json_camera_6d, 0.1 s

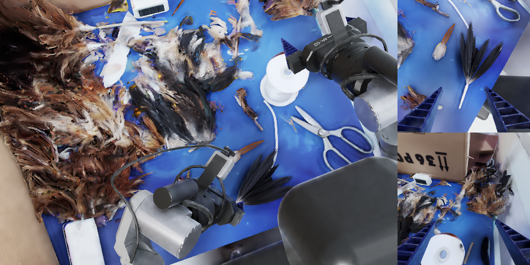R 220 -213 1016, -40 -59 70, 87 -49 8, 103. L 61 134 1066, 47 -9 88, 80 48 -37, 73. Camera 1163, 0 -20 -98
{"right": {"position": [0.220, -0.213, 1.016], "rotation": [-0.297, -0.639, -0.710, 0.867, -0.492, 0.079], "gripper": 0.103}, "left": {"position": [0.061, 0.134, 1.066], "rotation": [0.384, -0.875, -0.295, 0.797, 0.475, -0.372], "gripper": 0.073}}

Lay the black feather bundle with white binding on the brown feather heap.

{"right": {"position": [0.220, -0.213, 1.016], "rotation": [-0.297, -0.639, -0.710, 0.867, -0.492, 0.079], "gripper": 0.103}, "left": {"position": [0.068, 0.138, 1.070], "rotation": [0.406, -0.869, -0.284, 0.781, 0.491, -0.387], "gripper": 0.073}}
